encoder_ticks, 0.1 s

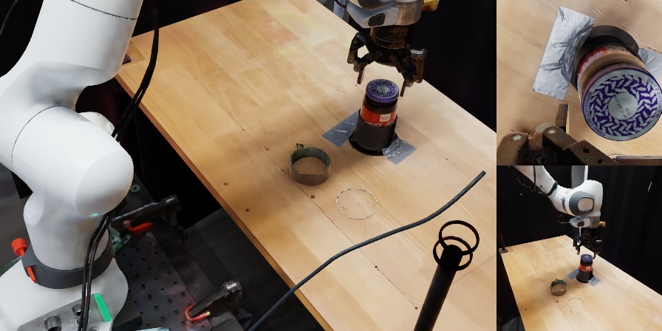R joints 21 33 -14 -97 8 129 149, 662 108 139, -1 0 -100, 57 -82 0, 84. Camera -93 -676 973, 35 61 -71, 87 -49 1
2290,2419,1890,944,2136,3516,3741,84

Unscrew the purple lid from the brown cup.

2292,2436,1886,961,2144,3514,3738,44
